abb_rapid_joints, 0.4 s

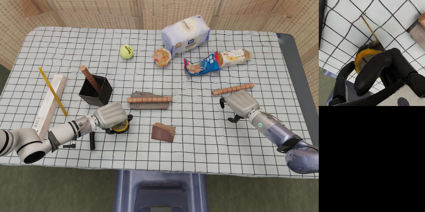R joints 40 -66 -1 -100 -61 48 -16, 369 -261 86, -10 25 -96, 93 37 0, 44, tips -9 87 125, -20 125 145, -22 77 84, -37 81 73, -51 82 59. L joints -53 -75 15 -89 89 52 14, 318 172 61, -21 -15 -97, 64 -77 -1, 71, tips -1 77 137, 14 140 149, 16 79 82, 31 83 70, 47 86 60. Camera 142 7 739, 36 1 -93, 1 -100 -1
T_ROB_R: MoveAbsJ [40.3,-66.1,-1.1,-100.2,-60.5,47.6,-16.4], vmax, fine, tool0;
T_ROB_R: g_MoveTo 44.4;
T_ROB_R: Set_thumb [-8.5,86.8,125.3];
T_ROB_R: Set_index [-20.2,125.3,145.3];
T_ROB_R: Set_middle [-21.6,76.9,84.5];
T_ROB_R: Set_ring [-37.2,81.5,73.1];
T_ROB_R: Set_little [-51.0,81.7,58.8];
T_ROB_L: MoveAbsJ [-52.8,-74.8,14.5,-89.2,89.0,51.5,14.1], vmax, fine, tool0;
T_ROB_L: g_MoveTo 71.2;
T_ROB_L: Set_thumb [-1.0,76.7,137.0];
T_ROB_L: Set_index [14.1,140.5,149.3];
T_ROB_L: Set_middle [16.0,79.3,81.7];
T_ROB_L: Set_ring [31.4,83.4,70.3];
T_ROB_L: Set_little [47.1,86.4,59.8];

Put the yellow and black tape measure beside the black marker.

T_ROB_R: g_MoveTo 49.9;
T_ROB_R: Set_thumb [-8.5,87.1,125.0];
T_ROB_R: Set_index [-20.2,124.6,145.2];
T_ROB_L: MoveAbsJ [-49.5,-76.8,21.8,-71.5,105.4,62.9,-2.6], vmax, fine, tool0;
T_ROB_L: g_MoveTo 26.4;
T_ROB_L: Set_thumb [-1.0,76.6,137.0];
T_ROB_L: Set_index [14.1,140.3,149.3];
